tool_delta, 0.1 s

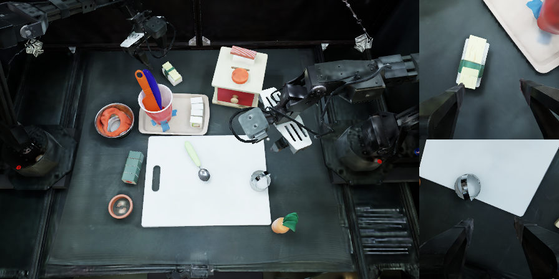R 140 638 281, -23 97 -10, -42 0 91, 43. L -170 752 613, 37 87 -34, -59 -6 -81, 60. Camera 843, 0 91 40, 100 0 0

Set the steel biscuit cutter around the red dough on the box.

R504467526503499491499 L516489496496503515500
